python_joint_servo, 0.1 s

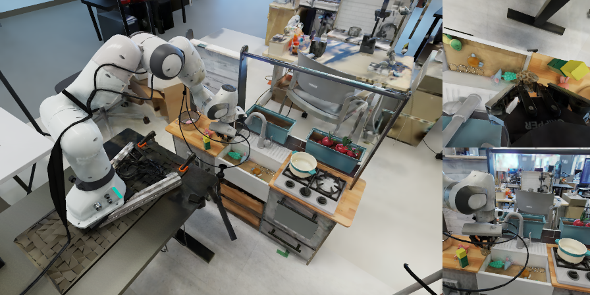R joints -9 54 -1 -101 10 156 -35, 613 -111 218, 1 4 -100, -28 96 4, 23. Camera -171 -677 1152, 56 42 -71, 60 -80 0
arm.servo_j([-0.163, 0.948, -0.022, -1.758, 0.168, 2.717, -0.619])
arm.gripper.move(0.023)

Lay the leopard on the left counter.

arm.servo_j([-0.069, 0.939, -0.048, -1.786, 0.235, 2.782, -0.426])
arm.gripper.move(0.000)
